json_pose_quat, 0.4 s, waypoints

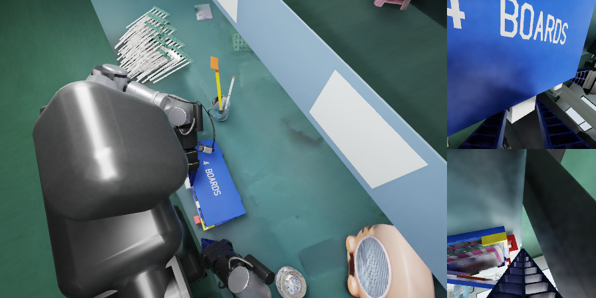R 91 -124 74, -26 59 -77, -96 -6 27, 0. L 136 95 111, -26 -63 -73, 27 -78 57, 43. Camera 142 -192 969, 19 37 -91, 89 -46 0
{"right": {"position": [0.091, -0.124, 0.074], "rotation": [0.121, -0.653, 0.675, 0.320], "gripper": 0.000}, "left": {"position": [0.136, 0.095, 0.111], "rotation": [0.324, 0.926, 0.086, -0.173], "gripper": 0.043}}

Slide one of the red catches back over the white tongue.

{"left": {"position": [0.121, 0.103, 0.069], "rotation": [0.356, 0.932, 0.000, -0.065], "gripper": 0.042}}
